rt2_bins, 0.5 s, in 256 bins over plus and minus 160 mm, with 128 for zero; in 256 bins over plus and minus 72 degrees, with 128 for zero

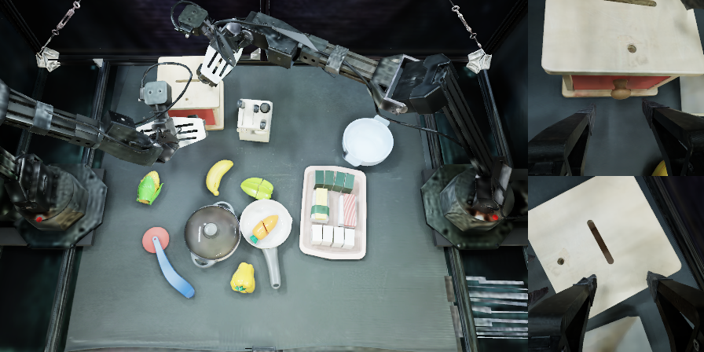R 287 131 147, 22 51 -83, 91 -41 -1, 48. L 180 188 83, 70 -12 -70, 4 -98 21, 46. Camera -303 7 900, 40 -1 -92, 0 -100 1

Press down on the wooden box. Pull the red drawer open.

0 127 127 127 128 128 128 53 133 126 121 128 128 129 57
